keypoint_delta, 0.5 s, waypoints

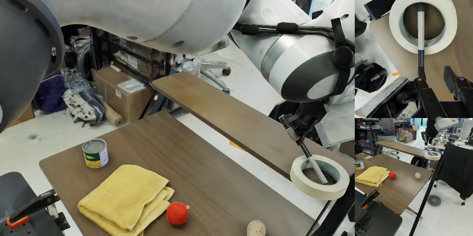R 265 412 538, 9 93 36, -96 18 -22, 32. Camera 638, 0 56 83, 100 0 0

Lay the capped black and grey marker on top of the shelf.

R515498503499495514492498509
